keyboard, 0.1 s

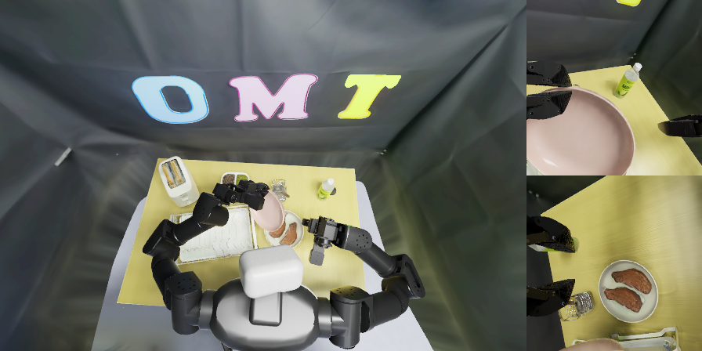R 217 1099 290, -1 93 37, -97 -10 22, 42. L 19 1039 422, 63 71 32, -26 59 -77, 4. Camera 1357, 0 90 43, 100 0 0

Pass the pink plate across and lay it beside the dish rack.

R> a6 r12 w17 i2 q3 l2 z3 L> d9 f7 w12 k4 q4 j1 x4
